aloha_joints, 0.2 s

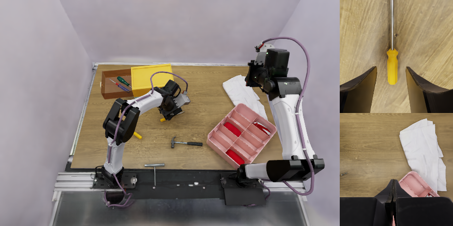R joints 2 78 93 -50 0 0, 368 -289 340, 81 3 -58, 4 -100 0, 0. L joints -34 118 85 -38 10 29, 350 48 40, 17 -33 -93, -91 -41 -2, 43. Camera -156 50 961, 49 -1 -87, 0 -100 1
[-0.601, 2.057, 1.483, -0.657, 0.180, 0.505, 0.50, 0.035, 1.364, 1.626, -0.874, 0.002, -0.007, 0.00]

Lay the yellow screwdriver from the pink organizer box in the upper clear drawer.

[-0.593, 2.084, 1.433, -0.613, 0.177, 0.524, 0.50, 0.035, 1.364, 1.626, -0.874, 0.002, -0.007, 0.00]
